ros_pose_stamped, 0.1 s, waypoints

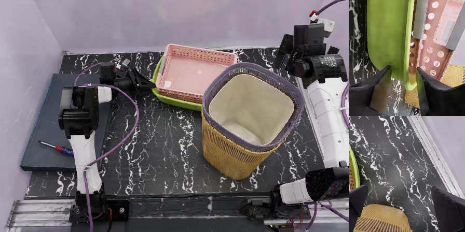R 353 -343 330, 71 -39 -58, -46 -89 3, 92. L 483 135 75, 43 -84 -33, 2 -36 93, 36. Camera -193 23 952, 52 2 -85, -1 -100 -3
right_pose: {position: {x: 0.3533, y: -0.3429, z: 0.3296}, orientation: {x: 0.866, y: -0.205, z: 0.440, w: 0.124}}
right_gripper: {position: 0.0919}
left_pose: {position: {x: 0.4833, y: 0.1354, z: 0.0746}, orientation: {x: 0.804, y: 0.135, z: 0.178, w: 0.551}}
left_gripper: {position: 0.0364}

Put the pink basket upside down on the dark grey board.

right_pose: {position: {x: 0.3534, y: -0.3430, z: 0.3299}, orientation: {x: 0.865, y: -0.205, z: 0.440, w: 0.124}}
left_pose: {position: {x: 0.4905, y: 0.1305, z: 0.0750}, orientation: {x: 0.805, y: 0.143, z: 0.189, w: 0.544}}
left_gripper: {position: 0.0368}
